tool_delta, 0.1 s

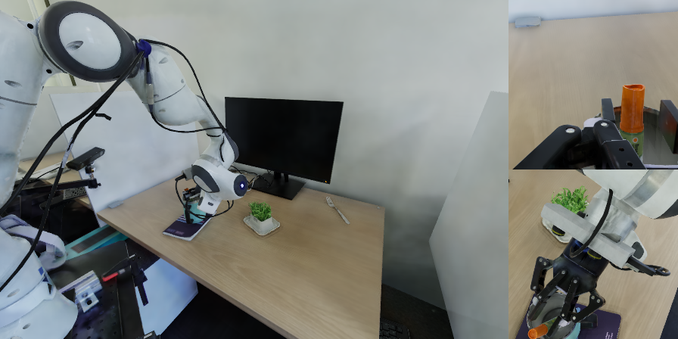R -282 431 769, -69 39 60, 66 0 75, 34. Camera 571, 0 40 92, 100 1 0

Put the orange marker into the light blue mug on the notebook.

R502498499500500500503
